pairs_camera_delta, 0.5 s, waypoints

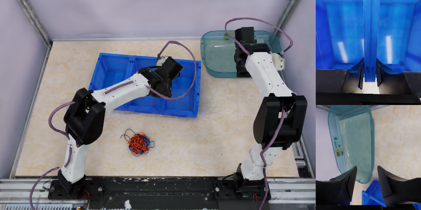R 349 -157 964, 54 0 84, -3 100 2, 55. L 19 -51 1014, 10 -10 99, 99 9 -9, 26. Camera 950, -3 -49 -87

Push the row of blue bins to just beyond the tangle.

R: position x=+1 y=+0 z=-1 rotation rx=-0.3 ry=+0.5 rz=-0.2 grip=+1 | L: position x=-18 y=-5 z=+6 rotation rx=-1.3 ry=-3.4 rz=-4.5 grip=-26
